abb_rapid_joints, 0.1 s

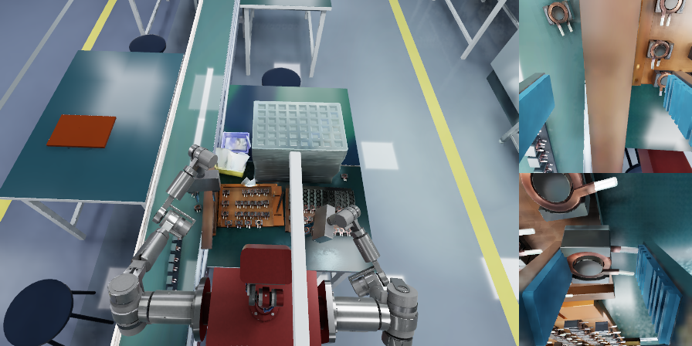R joints 130 -82 58 80 48 -91 -44, 394 -197 44, 7 47 -88, -99 17 1, 37. L joints -148 -97 124 -52 -31 111 -39, 482 259 162, -14 -2 -99, 10 -99 0, 67. Camera -107 18 1342, 53 1 -85, 3 -100 1
T_ROB_R: MoveAbsJ [130.3,-82.4,57.7,79.6,48.4,-91.2,-44.5], vmax, fine, tool0;
T_ROB_R: g_MoveTo 37.5;
T_ROB_L: MoveAbsJ [-148.3,-96.8,123.6,-51.6,-30.8,111.1,-38.9], vmax, fine, tool0;
T_ROB_L: g_MoveTo 66.7;

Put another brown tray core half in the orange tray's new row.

T_ROB_R: MoveAbsJ [130.8,-82.2,58.3,81.1,48.9,-92.7,-43.1], vmax, fine, tool0;
T_ROB_R: g_MoveTo 25.7;
T_ROB_L: g_MoveTo 65.2;
